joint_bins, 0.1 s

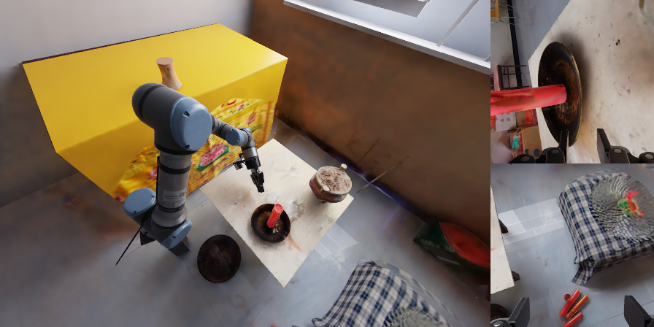R joints -71 -53 -112 -78 82 17, 370 -358 421, 46 2 -89, 1 -100 -2, 88. L joints -56 -115 -111 -86 46 232, 506 257 70, -1 -85 -53, 1 53 -85, 30. Camera 220 -105 858, 28 55 -79, 92 -38 6

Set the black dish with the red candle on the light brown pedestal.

128 128 128 128 128 128 255 128 128 128 128 128 128 87
